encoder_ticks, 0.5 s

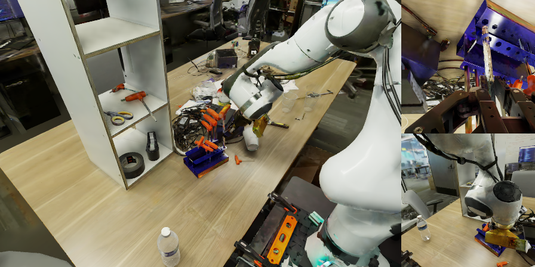R joints -58 32 36 -129 60 176 -104, 547 -229 166, 48 14 -87, -25 97 2, 10. Camera 99 461 855, 50 -58 -65, -75 -66 0
1386,2412,2458,584,2735,4047,866,10

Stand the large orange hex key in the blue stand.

1370,2425,2477,577,2746,4059,846,0
